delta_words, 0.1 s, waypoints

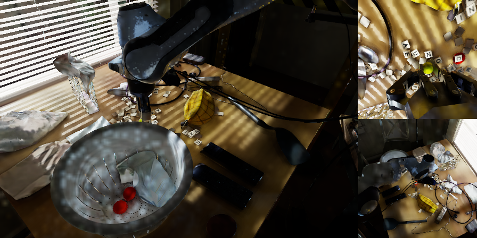R -109 501 590, -2 100 0, 29 0 -96, 34. Camera 529, 0 65 76, 100 -1 0

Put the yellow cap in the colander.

R right 7 up 24 near 1 tipright 1 close 34
